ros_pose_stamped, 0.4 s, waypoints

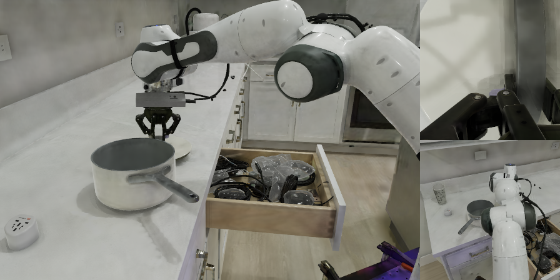R 701 344 47, 4 2 -100, 30 95 3, 21. Camera -272 630 449, 84 -40 -37, -43 -90 0
pose: {position: {x: 0.7006, y: 0.3435, z: 0.0470}, orientation: {x: 0.154, y: 0.988, z: 0.013, w: 0.017}}
gripper: {position: 0.0209}

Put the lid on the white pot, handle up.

pose: {position: {x: 0.6720, y: 0.3432, z: 0.1763}, orientation: {x: 0.153, y: 0.988, z: 0.009, w: 0.015}}
gripper: {position: 0.0001}
